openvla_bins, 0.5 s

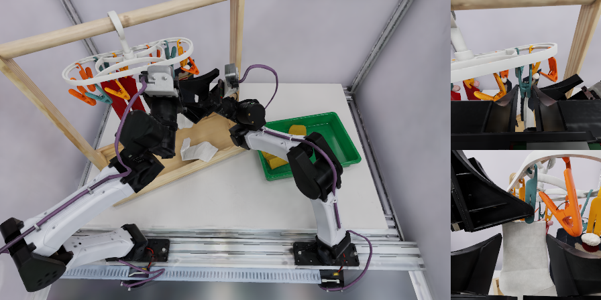R -122 -148 634, -79 -32 -53, 1 -86 51, 72. L -134 -172 592, 0 -96 29, 100 1 2, 19. Camera 864, -1 -52 -86

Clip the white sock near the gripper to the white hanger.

128 128 128 128 128 128 196 127 128 129 128 128 128 35
